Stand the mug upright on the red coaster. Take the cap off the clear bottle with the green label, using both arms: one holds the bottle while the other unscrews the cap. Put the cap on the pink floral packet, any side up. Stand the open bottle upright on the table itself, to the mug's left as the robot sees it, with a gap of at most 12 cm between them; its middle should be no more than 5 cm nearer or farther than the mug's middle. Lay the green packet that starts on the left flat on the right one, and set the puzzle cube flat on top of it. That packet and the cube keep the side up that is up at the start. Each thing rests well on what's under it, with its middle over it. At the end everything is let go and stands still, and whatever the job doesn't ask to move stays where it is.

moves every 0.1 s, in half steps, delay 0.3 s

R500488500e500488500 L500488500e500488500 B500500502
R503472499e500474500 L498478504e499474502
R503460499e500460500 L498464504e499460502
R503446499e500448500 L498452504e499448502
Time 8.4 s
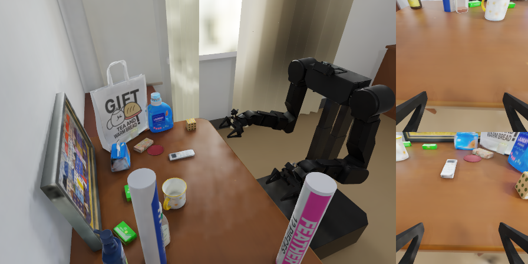C534 R536693530413536465462500593099e640704584 L580697424415540465463502593099e692704457

R502438501e500438500 L498442504e499438502
R500430500e500432500 L498434504e499432502
R500424500e502424501 L498426504e499424502
R499412497e502416501 L496416505e501416503
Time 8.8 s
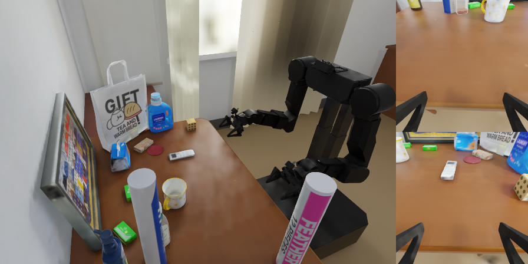C534 R536691530413536465463500593099e640702584 L580695424415540465463502593099e692702457

R498408499e504408502 L497416503e503408503
R498410499e507400503 L497416501e507400505
R500410500e512392503 L497418501e510392506
R501420498e516392504 L497426501e512392507
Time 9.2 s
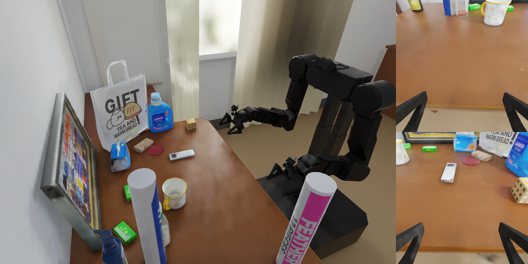C534 R536686530414537466463500593099e639699584 L580689425416541465463502593099e692699456

R499432497e518398503 L497440501e515398510
R501446498e520404504 L498454504e516404513
R501454498e520410504 L500462504e516410513
R503460499e520416504 L500468504e516416513
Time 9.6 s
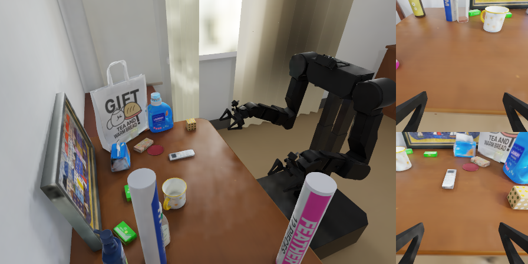C534 R536680531413537466463500593099e637696584 L580683424416540465462502593099e690696455

R503468499e520422504 L503476503e514422512
R504474500e520428504 L503480503502500494500e514428512
R504474500e516434502 L503476503e513434512
R503468499e513440501 L498470504e507440509
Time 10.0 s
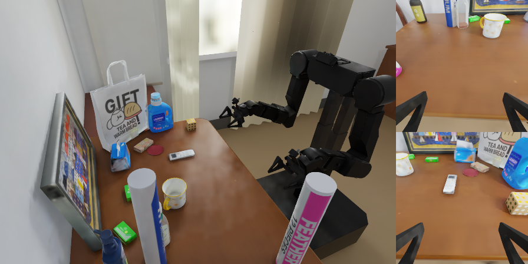C534 R535676530413534465463500593099e637693584 L580679424415538465462502593099e691693455

R501468498e509446499 L498470504e506446507
R501466498e507452499 L501468503e504452506
R500468500e505458498 L501468503e502458505
R500468500e503464497 L499468502e500464504
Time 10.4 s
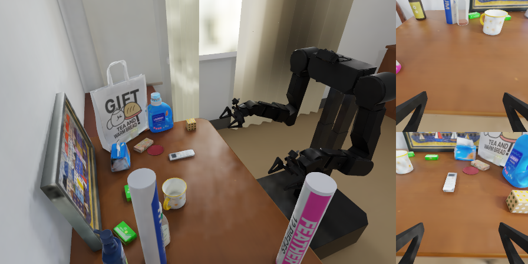C534 R536677530413535465463500593099e639690585 L580681424415540465462502593099e692690456

R500474500e503470497 L497472501e500470504
R500480500e503476497 L497478501e500476504
R500486500e503482497 L497484501e501482503
R500492500 L497490501
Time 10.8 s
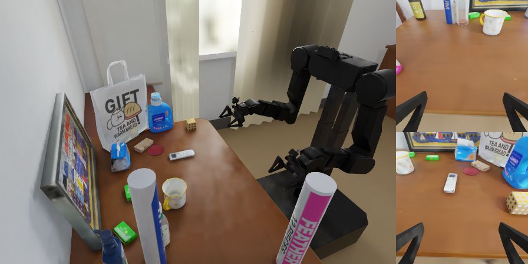C534 R536675530414536465462500593099e639687585 L580679424416540465463502593099e692687456

R500494500 L497494501
L497496501
L497496501
L497496501
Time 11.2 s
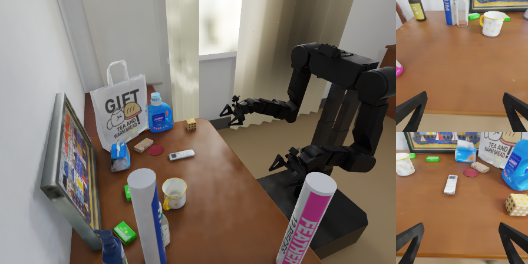C534 R536673530414536465462500593099e639685585 L580677424416541465463502593099e692685456

L497496501
hold
hold
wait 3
R520488504 L514484512499500502500
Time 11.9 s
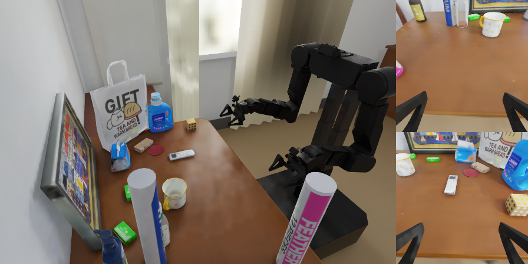C534 R536673530414536465462500593099e640685585 L580677424415540465463502593099e693685456

R538474507498500504500 L531468524498500504500
R569448511497500507500 L558440543498502510500
R587432514496500509500 L571420553497502514500
R597418511493498512500 L578408558496500516500
R599418512494498510500 L577404559497500518500
R592422512494498510500 L574408556498500516500
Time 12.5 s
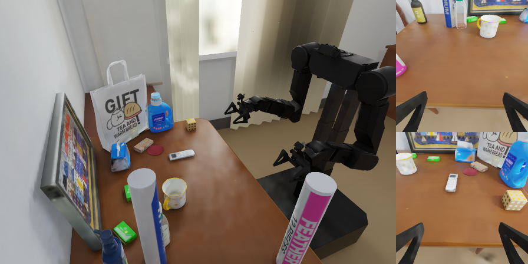C534 R545669532413535466463499593099e647685586 L587672429414538465463502593099e698684460

R587426509494498510500 L572416551497500514500
R566444507495500507500 L553430539497500512500
R548456504495500507500 L540446529498500510500
R523472501e510492513 L521468513499500508500
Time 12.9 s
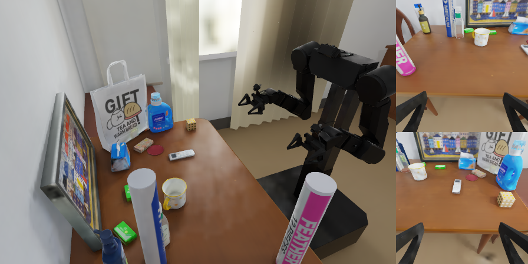C534 R563657535411530464463500593099e662683589 L602658440412531464463502593099e710682469

R512486498e497496514 L510484506
R502492494 L506492502
R500492500 L504490502
R500492500 L504492502
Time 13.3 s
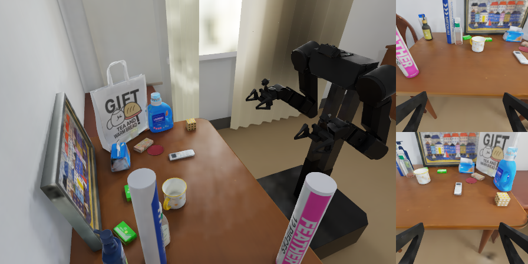C534 R571651536410527465464502593099e669681589 L608650445411526464463501593099e715681473

R500492500 L504490502
R501492498 L504494502
R501494498 L502496501
hold
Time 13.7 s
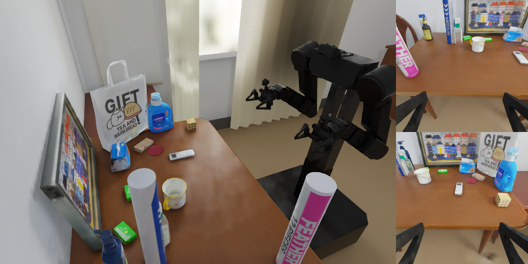C534 R571651536410527464463501593099e669681590 L608650445410526464463501593099e715681473

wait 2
B505499500
B510498500
B514497500
B518496500
B520495500
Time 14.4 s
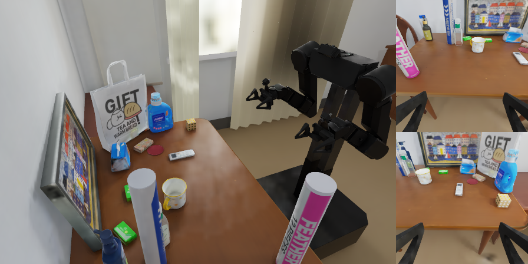C534 R571650536411526464463501593099e668681590 L608650445410526464463501593099e715681473

B520495500
B520495500
B520495500
B520495500
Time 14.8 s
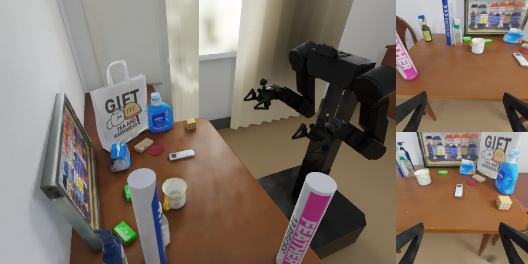C534 R567650535411526464463501593099e664681589 L604650444410526464463501593099e712681472

B520495500
B520495500
B520495500
B520495500
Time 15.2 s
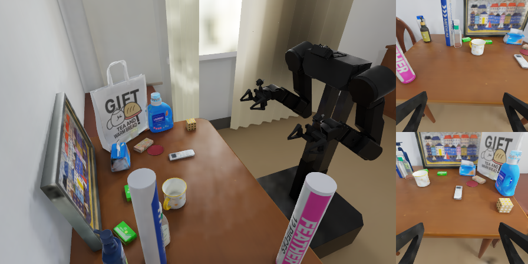C534 R562650534411526464463501593099e659681588 L599650443410526464463501593099e707681471

B520495500
B520495500
B520495500
B520495500
